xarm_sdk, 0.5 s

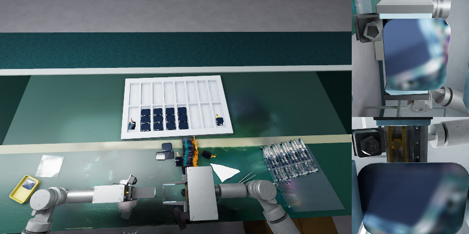R 346 -1 190, -1 100 0, -100 -1 1, 46. L 350 50 191, 1 -100 0, 0 0 100, 50. Camera 342 -12 770, 43 -4 -90, -3 -100 3
right.set_servo_cartesian([346.2, -0.9, 189.8, 116.2, 89.5, -153.4])
right.set_gripper_position(476)
left.set_servo_cartesian([350.2, 49.6, 191.1, 90.0, 0.0, 0.5])
left.set_gripper_position(522)

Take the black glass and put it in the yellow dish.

right.set_servo_cartesian([346.3, -0.9, 189.7, 116.6, 89.5, -153.0])
right.set_gripper_position(446)
left.set_servo_cartesian([346.6, 24.4, 194.4, 89.9, 0.1, 0.4])
left.set_gripper_position(510)
